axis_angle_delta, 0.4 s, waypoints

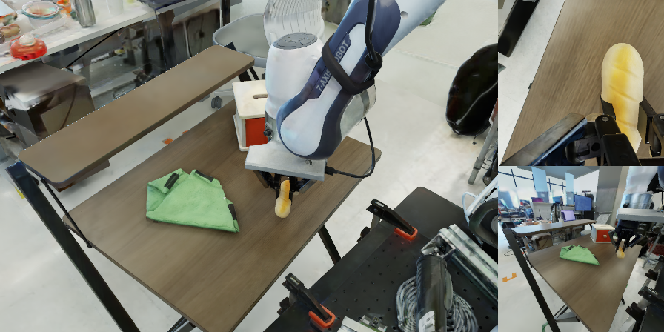R 492 17 60, 0 0 -100, 81 58 0, 22. Camera 54 504 714, 56 -50 -66, -67 -74 0

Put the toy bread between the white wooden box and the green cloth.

position: 15.1 -1.0 0.5; rotation: 0.00 0.00 1.00 9.1; gripper: 0.0
